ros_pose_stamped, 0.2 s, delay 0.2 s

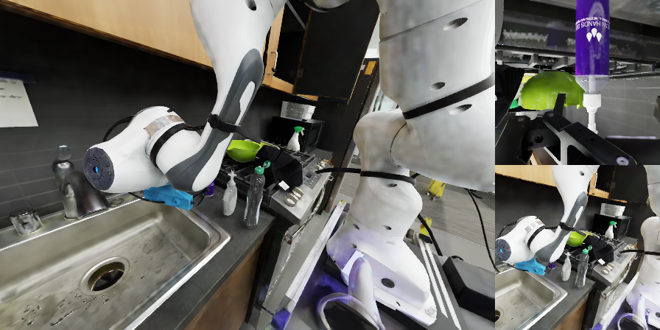R 529 129 131, 43 -83 -36, 89 45 2, 88. Camera 73 444 382, 55 -74 -38, -77 -63 13
pose: {position: {x: 0.5289, y: 0.1294, z: 0.1311}, orientation: {x: 0.436, y: 0.700, z: -0.290, w: 0.486}}
gripper: {position: 0.0877}

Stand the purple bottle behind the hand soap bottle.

pose: {position: {x: 0.5162, y: 0.1282, z: 0.1353}, orientation: {x: 0.439, y: 0.693, z: -0.306, w: 0.483}}
gripper: {position: 0.0873}
